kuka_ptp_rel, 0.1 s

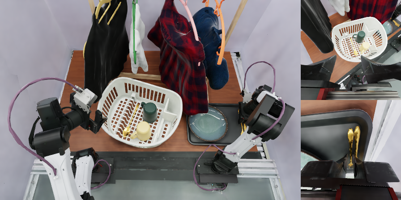R joints -35 106 63 -42 -3 -30, 247 -485 17, 11 -1 -99, -8 -100 0, 18. L joints 18 37 66 -70 44 31, 156 240 305, 72 -51 -47, -57 -82 0, 86. Camera -151 30 965, 48 0 -88, 1 -100 1

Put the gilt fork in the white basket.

R: PTP_REL {A1 0.05, A2 0.01, A3 0.02, A4 -0.04, A5 -0.12, A6 -0.06}
R: GRIP(15.4)
L: GRIP(87.2)
